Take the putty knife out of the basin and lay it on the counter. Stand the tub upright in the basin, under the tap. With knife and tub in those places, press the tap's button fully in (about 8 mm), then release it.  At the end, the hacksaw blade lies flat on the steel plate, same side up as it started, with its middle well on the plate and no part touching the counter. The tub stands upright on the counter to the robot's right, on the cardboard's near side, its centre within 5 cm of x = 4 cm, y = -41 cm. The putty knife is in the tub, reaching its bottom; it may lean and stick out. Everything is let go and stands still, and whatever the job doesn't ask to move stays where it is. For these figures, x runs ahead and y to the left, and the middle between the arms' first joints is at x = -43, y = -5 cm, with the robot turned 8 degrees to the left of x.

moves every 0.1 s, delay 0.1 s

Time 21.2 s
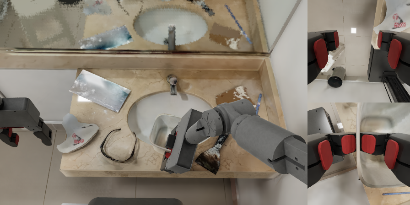C560 R519754346486597519539488591001e569605284 L389753354499600500600501500106e353688322

R489508549500528500500
R491513551500527500500e472531528
R491521543500523500499e489532542
R493528537500520500499
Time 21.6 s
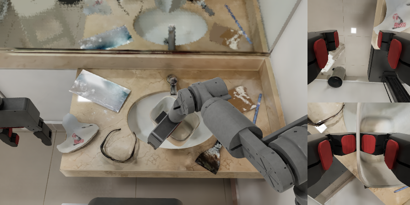C560 R514757365492597523569488571001e558615290 L389753354499600500600501500106e353688322

R497534527500514500499
R500543515499509499499
R499544511499506500499
R499548506499504500499
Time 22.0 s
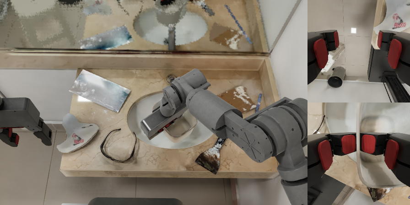C560 R513774376497597524582489556001e557630307 L389753354499600500600501500106e353688322

R499543509
R499539512500502500499
R499534514
R500527518
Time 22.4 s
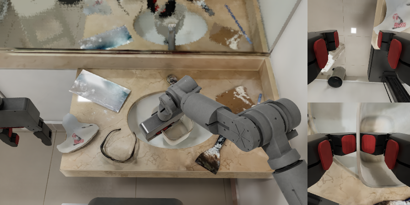C560 R512789381498597524584489553001e557641316 L389753354499600500600501500106e353688322

R501524514
R500520512
R500515504
R500509501e505510507
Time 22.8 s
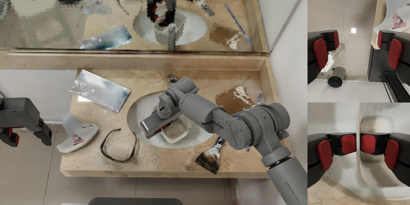C560 R512799387498597524584489552001e557652320 L389753354499600500600501500106e353688322

R500504500e505506506
hold
hold
hold
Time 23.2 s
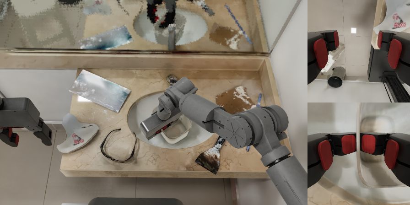C560 R512800386498597524584489553001e558654322 L389753354499600500600501500106e353688322

hold
R500500500500500500514
R500499500500500500505
R500497500500500500508
R500496499500500500508
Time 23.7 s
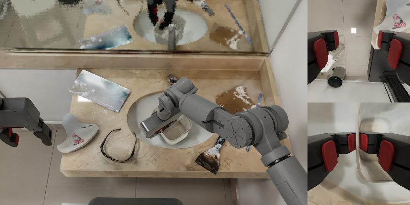C560 R512799387498597524584489553005e558654322 L389753354499600500600501500106e353688322

R500496498500500500518
R500496498500500500520
R500491498500500500515
R500486497500500500514e507491502
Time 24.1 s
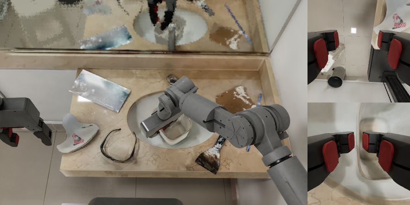C560 R513797386498597524584488553038e559650321 L389753354499600500600501500106e353688322

R500475494500500500516e509481499
R500465493501500500521
R504462498503499499500
R506459504506497498508
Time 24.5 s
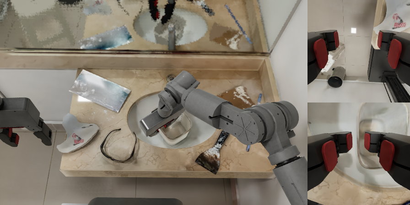C560 R513784384499597526583487553051e561641318 L389753354499600500600501500106e353688322

R509459512509496497496
R511460517512495497484e505467481
R513460519513494497493e506467479
R513459522514493496500
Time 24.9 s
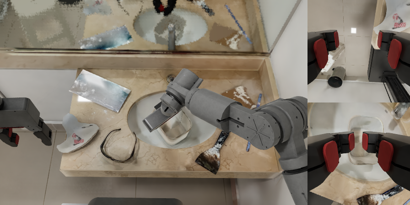C560 R518767389500592540578475557037e562627309 L389753354499600500600501500106e353688322

R514458523514493496487
R514459523514494496484
R511468528511495497494
R511477533508496498500e508495501
